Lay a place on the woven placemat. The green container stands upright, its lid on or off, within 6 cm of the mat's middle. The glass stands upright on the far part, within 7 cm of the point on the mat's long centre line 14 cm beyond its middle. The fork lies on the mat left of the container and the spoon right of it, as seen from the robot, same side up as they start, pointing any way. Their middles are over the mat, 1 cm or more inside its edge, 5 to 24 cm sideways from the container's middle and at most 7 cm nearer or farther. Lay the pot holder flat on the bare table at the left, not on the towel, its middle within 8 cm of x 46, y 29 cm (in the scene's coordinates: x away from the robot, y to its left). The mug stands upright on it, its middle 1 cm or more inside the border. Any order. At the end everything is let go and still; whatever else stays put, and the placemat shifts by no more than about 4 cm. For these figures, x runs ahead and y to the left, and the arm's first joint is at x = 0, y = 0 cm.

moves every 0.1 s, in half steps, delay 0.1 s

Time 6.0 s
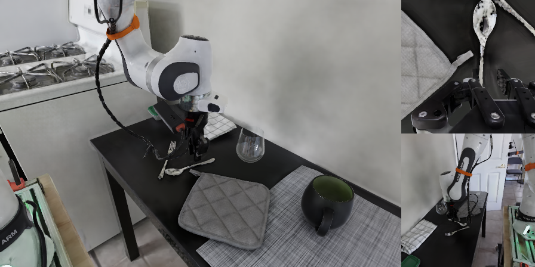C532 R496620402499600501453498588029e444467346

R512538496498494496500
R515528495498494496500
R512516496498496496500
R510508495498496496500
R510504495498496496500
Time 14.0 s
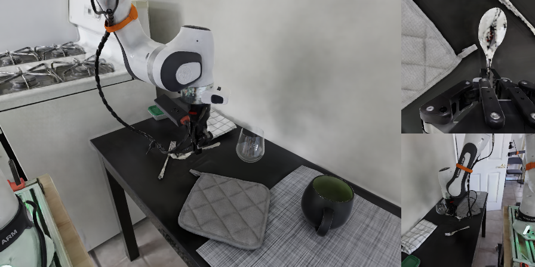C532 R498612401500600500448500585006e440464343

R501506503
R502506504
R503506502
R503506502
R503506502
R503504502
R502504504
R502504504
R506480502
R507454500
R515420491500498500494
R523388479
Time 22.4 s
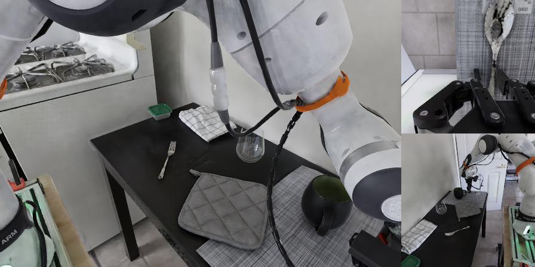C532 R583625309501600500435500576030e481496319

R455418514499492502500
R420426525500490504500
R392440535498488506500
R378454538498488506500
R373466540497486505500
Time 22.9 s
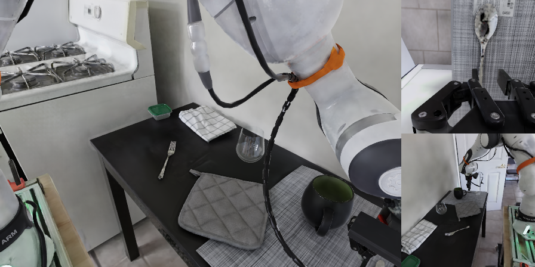C532 R577615313501600501431499572030e476488320

R372474537496486502500
R376480535497486501500
R376482535496486500500
R376482535496484500500
R380482535496484500500
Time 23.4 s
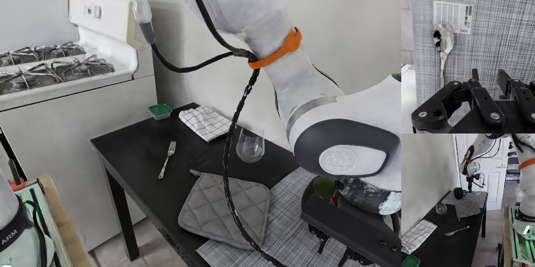C532 R560614320500600502426498567030e467477322

R383482539496484500500
R383482542496486500500
R388484542496486500500
R388484545497486498500
R389484548497486498500
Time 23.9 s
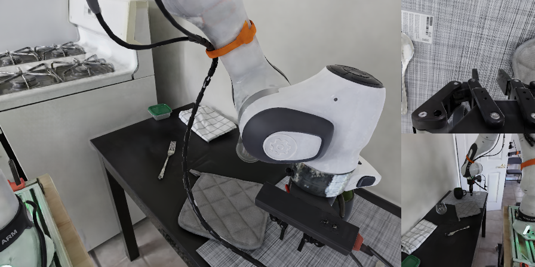C532 R546613327499600502421498562030e459470324

R393484548497486498500
R394482551495486497500
R396482555495488497500
R401484555495490497500
R403484559497490498500
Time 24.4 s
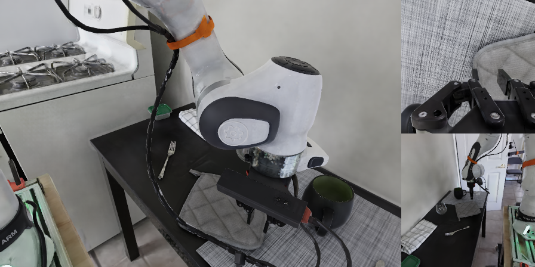C532 R529613338499600501416498554030e450465326

R405486560497488498500
R410486559497490498500
R412486560498490496500
R412486563498490496500
R416486560498490496500
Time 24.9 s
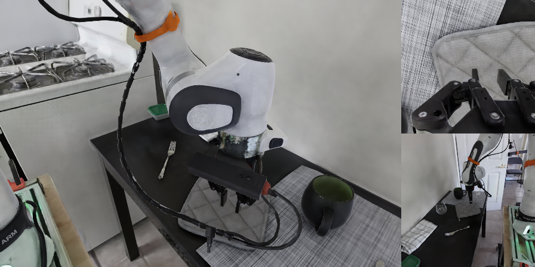C532 R516613351498600502412498548030e443462328

R415486562496488495500
R421488556496490495500
R426488550497490498500
R436488537497492498500
R447488528498494496500
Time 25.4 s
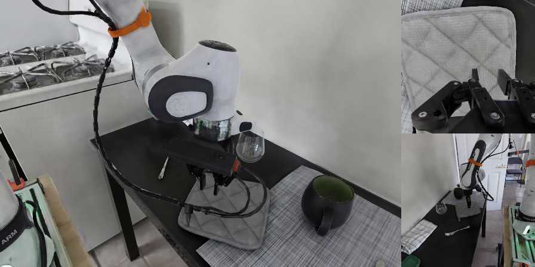C532 R505613363498600501409498541030e438460330

R454490520498496496500
R459490516
R464490512
R467490510498498496500
R470490507
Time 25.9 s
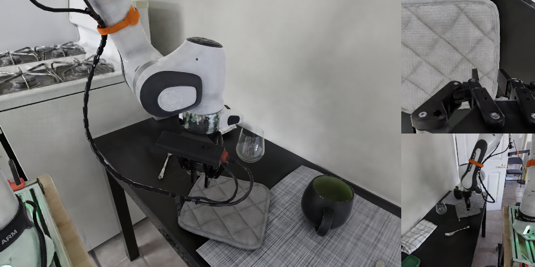C532 R500612368498600501408498539030e436459331

R471492505
R470492507498498496500
R470492507
R473492502
R478490498
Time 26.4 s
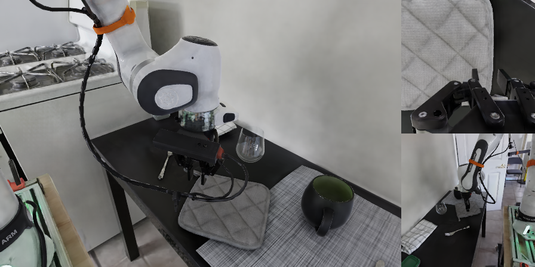C532 R498612370498600502408498538030e435459331

R480490494
R481490493
R481492493
R481492493
R483492494
R488492497
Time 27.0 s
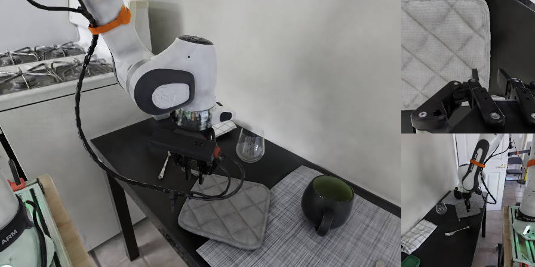C532 R496612370499600501408499538030e434459331

R495494497
hold
hold
R504504500
R504504500
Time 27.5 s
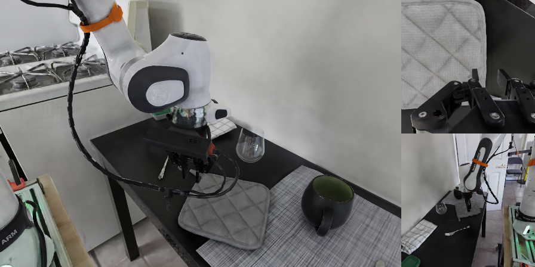C532 R495611369500600501408500538030e432458330

R504504500
R504504500
R504504500
R504504500
R504504500
R503504502
R503504502
R503504502
R503504502
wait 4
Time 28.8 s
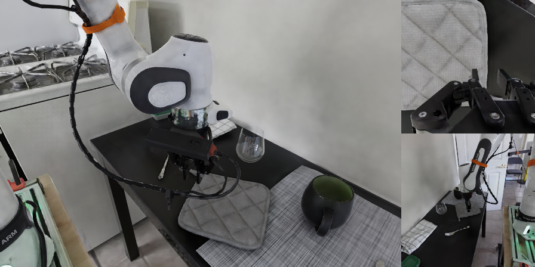C532 R496611370500600500408500538030e433458330

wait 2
R494518498500496500500
R490536496
R489558495500494500500
R487574494499492502500
R489572495499494502500
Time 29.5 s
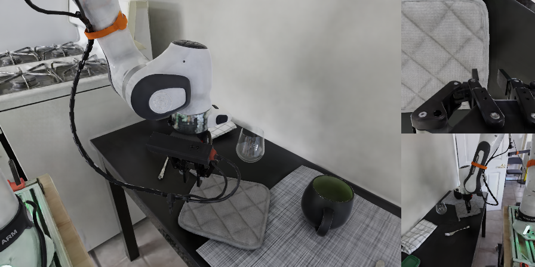C532 R495617370500600500407500536030e437460332

R490564496
R496548500
R501534503
R502518504
R501516503
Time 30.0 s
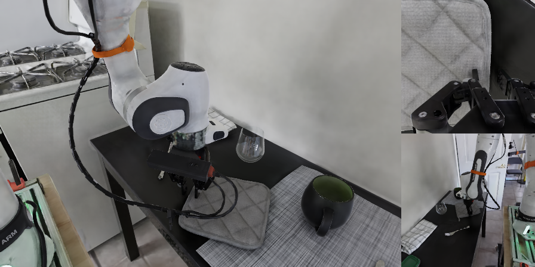C532 R494624369500600500406500534030e444464336

R499516502
R499516502
R499516502
R499516502
R499514502499500502470
R499514502500500500470
R496514502499500502473
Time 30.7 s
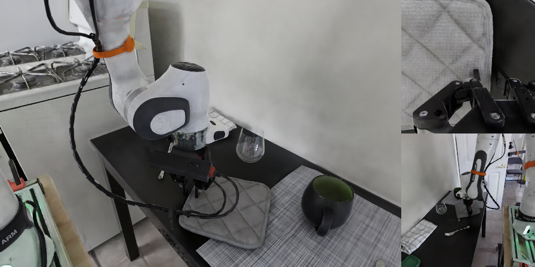C532 R496624369501600501406501534018e444464336

R489518502499500502482
R489518498498502503491
R489518498498502503491
R489518498498502503491
R489518498
R489518498
R489518498
R492506497
R492494497
R496458495
R499422494
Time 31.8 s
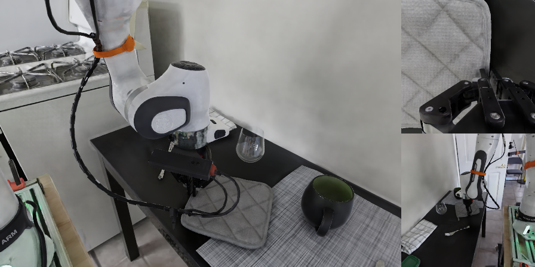C532 R496624370501600500406501534008e442463335

R503378492
R504344490
R500322488
R490360489
R486362489
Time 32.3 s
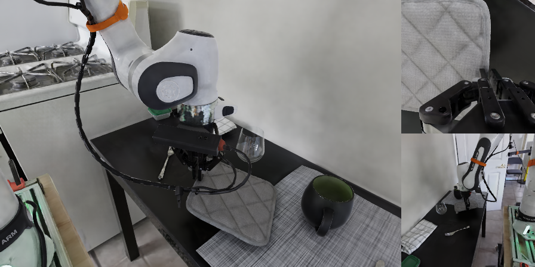C532 R500604370501600499406502534008e430457328

R483370486
R484364488
R486370489
R487380491
R482408491
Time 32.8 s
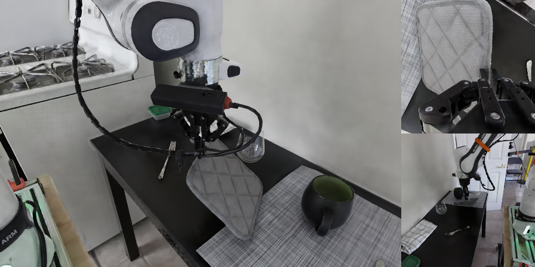C532 R501584369502600498406503535008e415454320

R481432493504500505491
R479458492504500505491
R478474493503500507491
R480482494503500507491
R479484496503500507491
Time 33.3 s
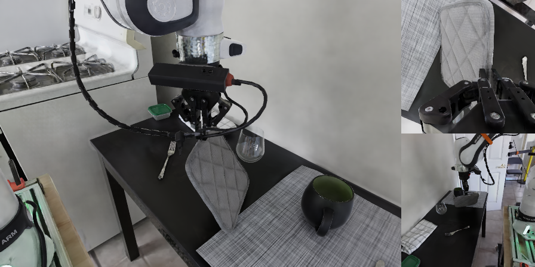C532 R502577368503600498406503535008e409454317

R479482496503500507491
R479482496503500507491
R483482496
R489486498
R493492500
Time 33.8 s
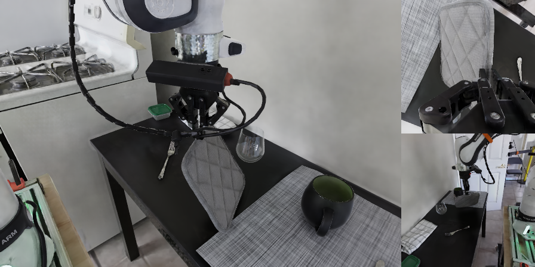C532 R500575367500600500406500535008e408454317

R494498501
R497502501
R498506499
R501506498
R501506498
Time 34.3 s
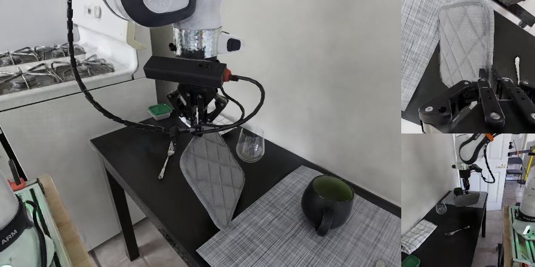C532 R499575367500600500406500535008e406454316

R500506500
R500504500
R502504501
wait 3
R491492518
R477482535
R459476557
R445470572
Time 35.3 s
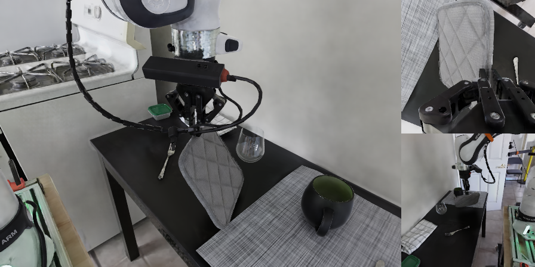C532 R497575370500600500406500534008e405454317

R439466577
R433466578
R434470577
R435472575
R435476575
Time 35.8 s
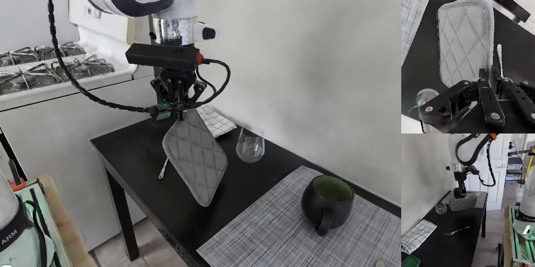C532 R486572385500600500406500533008e402454317

R435478575
R437478576499506502491
R436478578499506502491
R435480579499506502491
R438482579
